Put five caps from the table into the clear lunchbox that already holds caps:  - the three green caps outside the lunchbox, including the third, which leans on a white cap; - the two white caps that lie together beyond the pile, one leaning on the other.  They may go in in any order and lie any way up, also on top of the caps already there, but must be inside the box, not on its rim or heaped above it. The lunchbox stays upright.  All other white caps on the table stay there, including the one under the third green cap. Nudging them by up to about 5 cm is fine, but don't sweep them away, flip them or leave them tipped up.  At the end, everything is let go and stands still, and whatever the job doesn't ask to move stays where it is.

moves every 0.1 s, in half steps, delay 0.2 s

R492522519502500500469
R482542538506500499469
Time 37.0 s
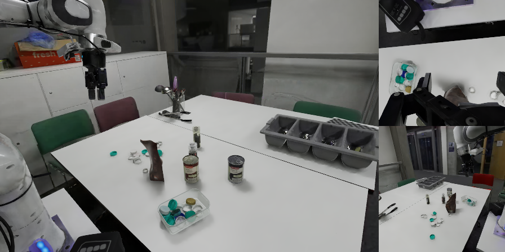C524 R417550422494596472430516570088e357483341

R481546542506500499471
R472556552506502499482
R469562560506502499492
R465568566506502499500
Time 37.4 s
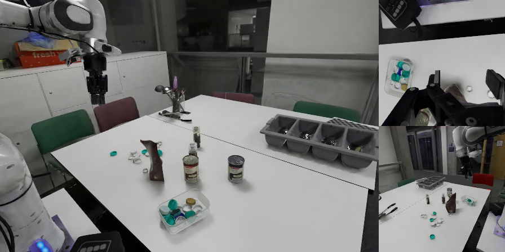C524 R416555426495596473430515569060e358483342

R472552554
R472554554506504501500
R470556558506504501500
R467564566508504501500
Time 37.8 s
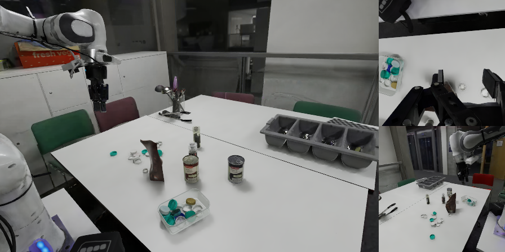C524 R412563433496597475429515569057e360482345

R472552552506504501500
R470554554506504501500
R468558558506504501500
R465566566506504499500
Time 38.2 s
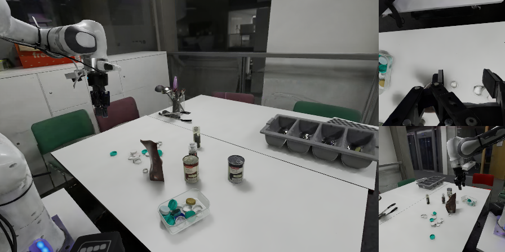C524 R409571440496597478429513569057e362481348

R470552552504504500500
R468554554504504502500
R470558558506504501500
R467564566508504501500
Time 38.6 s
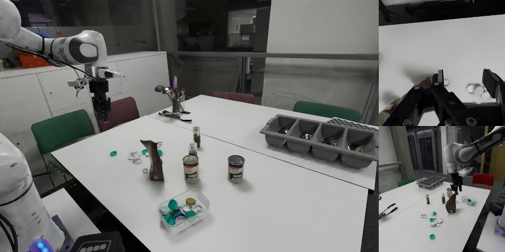C524 R406580448497598480429512569057e365480354

R470552552506504501500
R468556554504504502500
R468558558506504501500
R467564566506504501500
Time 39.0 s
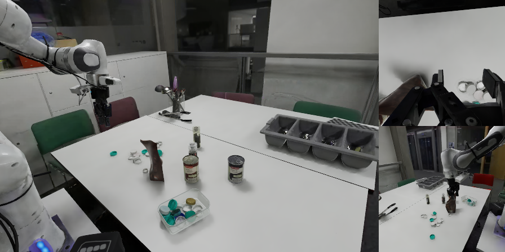C524 R402588455497598483429510570057e369480360

R474550553
R474554555504504500500
R477554563504502500500
R474560571506502497500
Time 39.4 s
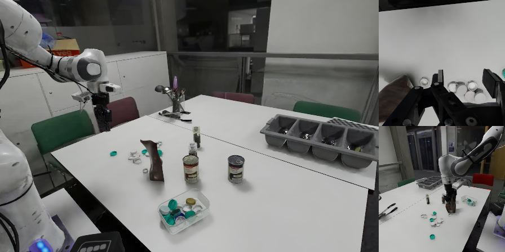C524 R398597462496599485429508570057e373481367

R479548559
R479552561
R480556567504502498500
R474562575506502497500
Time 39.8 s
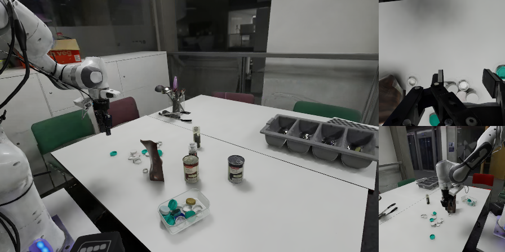C524 R395605469497599488429506571057e377482374

R479550561
R477554563504502500500
R478556567504502498500
R474562575506502497500
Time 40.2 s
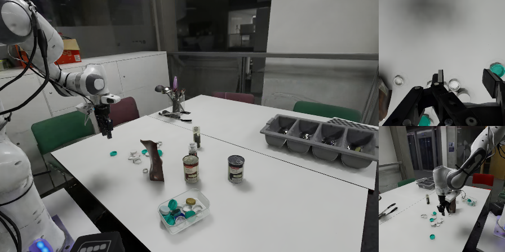C524 R391613476497599490429505571057e382485382

R477550561
R477554563504502500500
R478558567506502499500
R476564575506502497500
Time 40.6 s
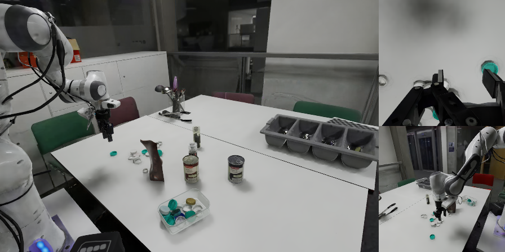C524 R388621484498600492429504571057e386489391

R483552562
R483556562504502498500
R485552562506502497500
R487550562506502497500
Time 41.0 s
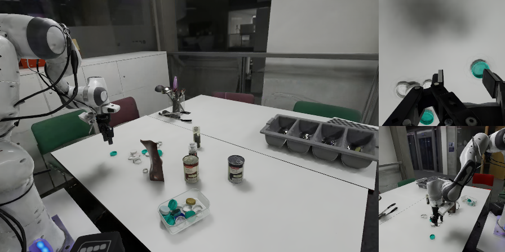C524 R384629491498600494429503570057e389494399

R486546556506502497500
R491538547
R495530543
R496524539504502496500
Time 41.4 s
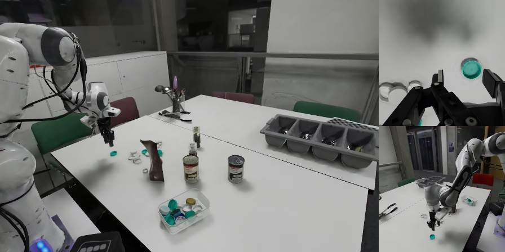C524 R381636497498600496429501570057e391499405

R498520534504502496500
R498518532506502495500
R497518530506502495500
R499516528504502496500
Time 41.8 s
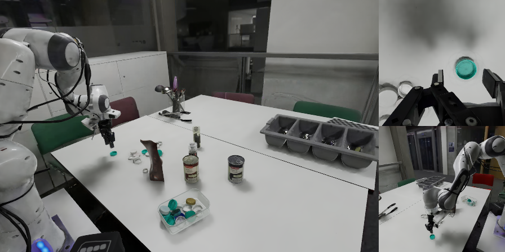C524 R380639500498600497429501570057e391503409

R499516528
R501512524
R503508522
R504506518
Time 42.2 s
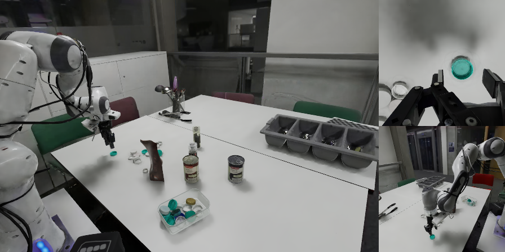C524 R379642503498600498429500570057e391505411

R504502516
R506502513
R506500513
R503502510
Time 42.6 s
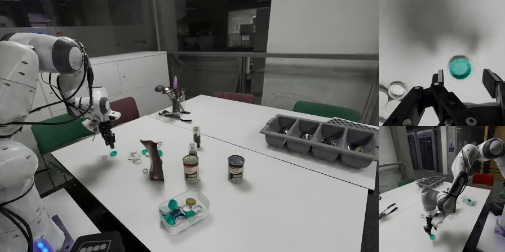C524 R379643503498600498429500570057e391505412

R501502508
hold
hold
hold
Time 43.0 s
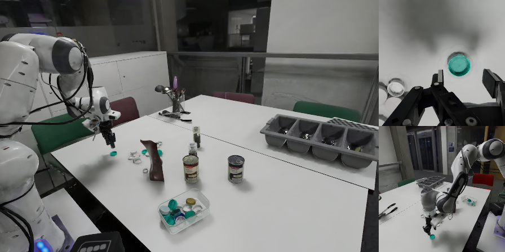C524 R380643505500600499429501571057e391506413

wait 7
R502520500502500500500
R502538504
R500542504
R498548504
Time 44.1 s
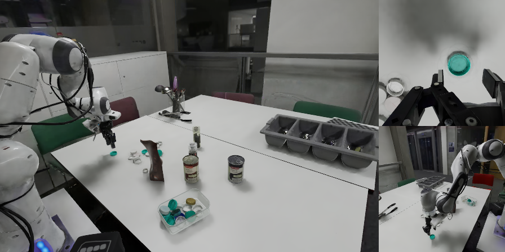C524 R380643505500600499429501571057e391507413

R499544506
R499538510
R499532510
R499526510
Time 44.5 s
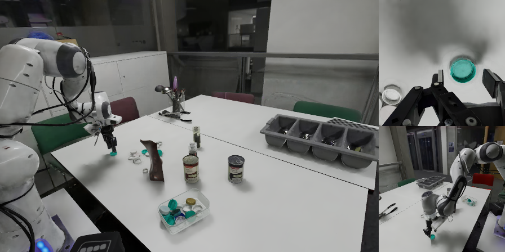C524 R380649505500600499429501571057e391509415

R499522510
R499522508
R499522508
R497522508
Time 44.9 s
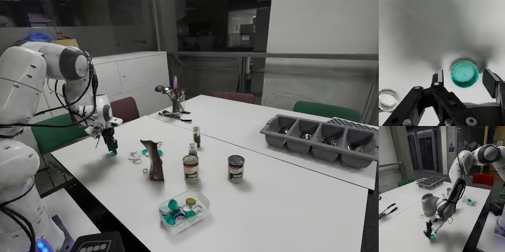C524 R380654505500600499429501571057e392512418

R497516508
R499510508
R499506508
R499504506
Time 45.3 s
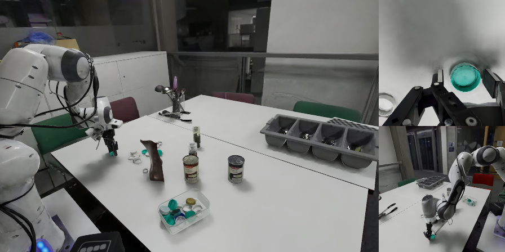C524 R380656505500600499429501571057e392514419

R499502506
R499502506
R498502504
hold
hold
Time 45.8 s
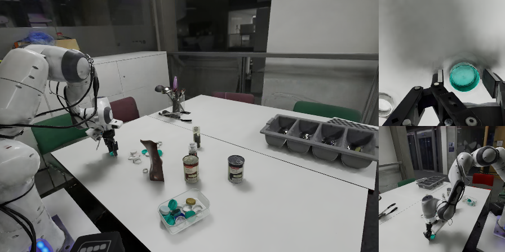C524 R380656506500600499429500571057e392514419

hold
hold
hold
R500500500500500502460
R500500500500500502460
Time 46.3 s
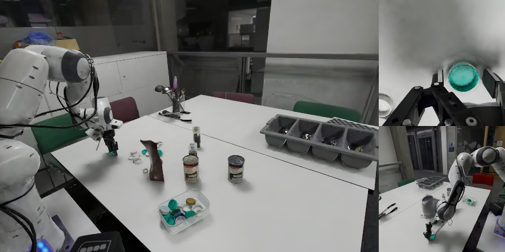C524 R380657506500600500430500571057e391514419

R500500500500500502460
R502500500500500500460
R502500498500500500462
R502500498500500500462
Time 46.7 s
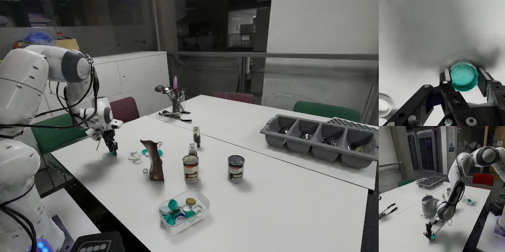C524 R380657506500600500430500571039e391514419

R500500498500500500462
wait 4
R502474498
R502446496
R519414470
R534386442
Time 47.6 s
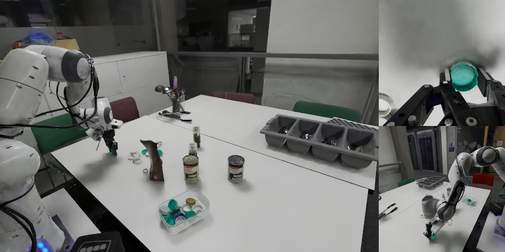C524 R380656506500600500430500571039e392513419

R546394410
R551412387494498503490
R548434378492496503490
R530456398492496503490
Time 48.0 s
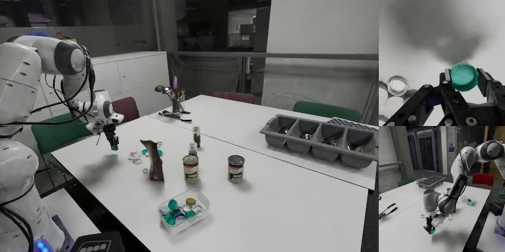C524 R385645504501600503431498572039e392506412

R527464404494496503490
R527468406
R535468401
R529470418
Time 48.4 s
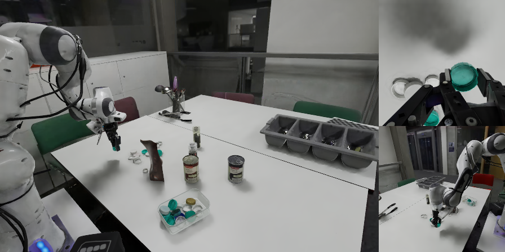C524 R393640491501600500431500572039e393498403

R533470418
R533468416
R538468407
R529472422
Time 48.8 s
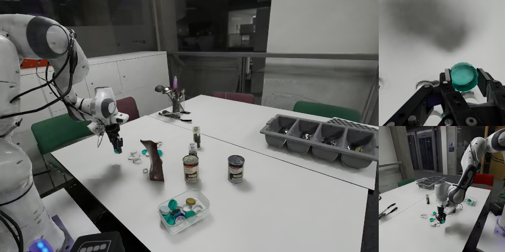C524 R399638481500600500431501572039e393493396

R533470420
R535470417
R542470411
R534474426
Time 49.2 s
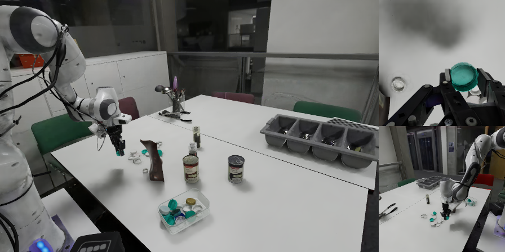C524 R405636473500600499431501572039e392490390

R535474423
R539474421
R546474414
R538476427
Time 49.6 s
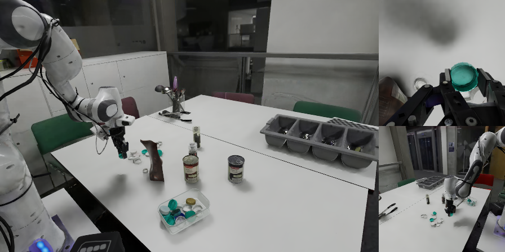C524 R412634462500600499431500572039e390486383

R542476427
R544476424
R551476418
R542478429
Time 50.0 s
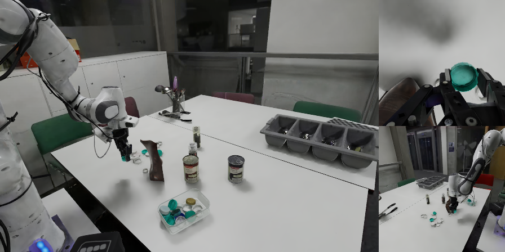C524 R419632453499600499431500572039e387484378

R544478428
R546480426
R551480420
R541482433
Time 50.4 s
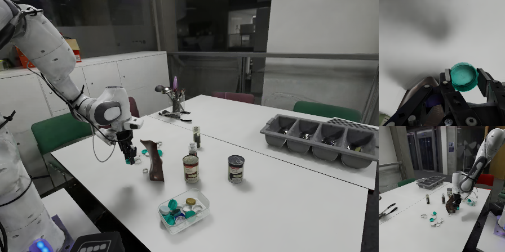C524 R427630444500600499431500572039e385483373

R543484433
R547484432
R554486427
R541486439
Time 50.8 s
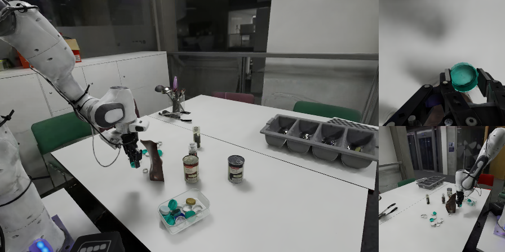C524 R435629436500600499431501572039e385482370

R545490438
R547490438
R556492431
R544492443
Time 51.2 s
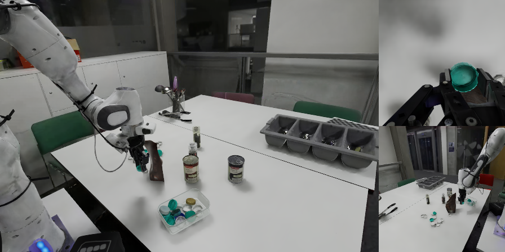C524 R444628426501600500431501572039e385481368

R550496446
R554498447
R568500444
R557502455
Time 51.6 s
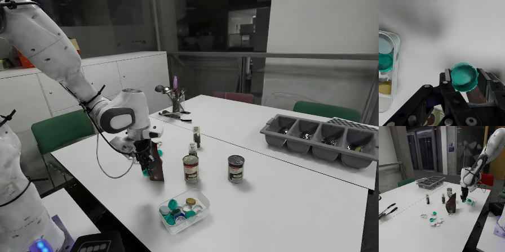C524 R452628418501600500431500572039e387481366

R563508456
R568514458498494502490
R577516453498494502490
R564514460498494502490
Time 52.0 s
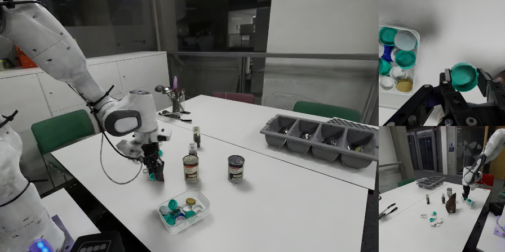C524 R461628411501600501431500573039e390482366

R568516460498494502490
R572518459498494502490
R581520454498494502490
R566518464498494502490
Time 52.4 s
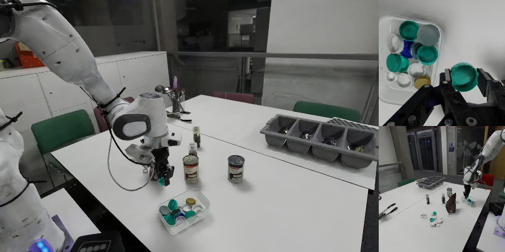C524 R471629405501600500431500573039e396483367

R568524464498494504490
R567528466500494504490
R567530466500494504490
R557536469
